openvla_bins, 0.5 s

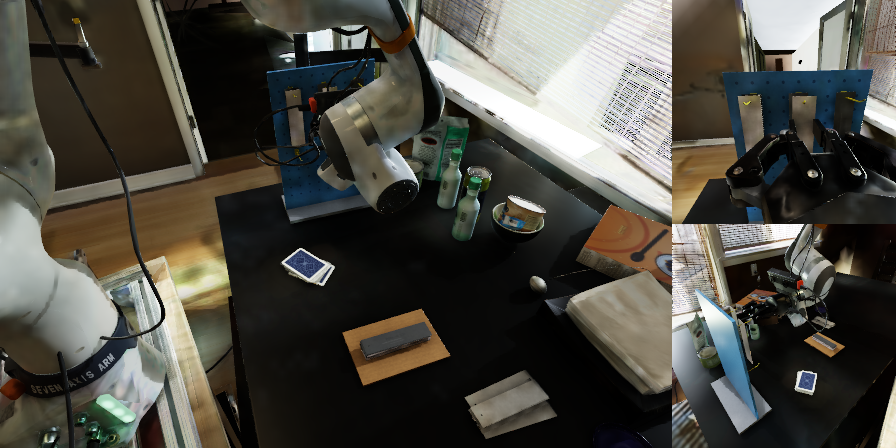R -8 -248 795, -29 -61 73, 96 -21 21, 30. Camera 626, -2 -76 -65

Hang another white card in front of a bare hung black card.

122 122 134 130 125 125 1
